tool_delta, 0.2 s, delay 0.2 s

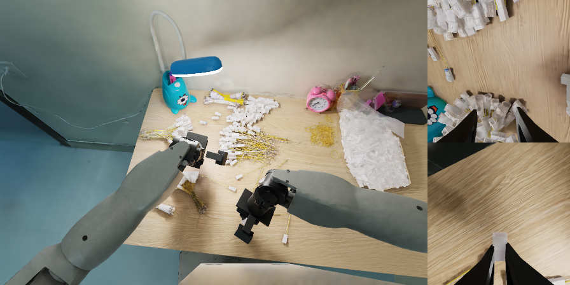R 99 700 90, -22 95 -23, -84 -6 53, 11. L -58 665 312, 7 90 44, -26 44 -86, 38. Base. Head 0 63. Camera 762, 0 89 45, 100 0 0

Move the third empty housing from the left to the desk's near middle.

R528485517501496498497 L531422542501500494501 B500500500
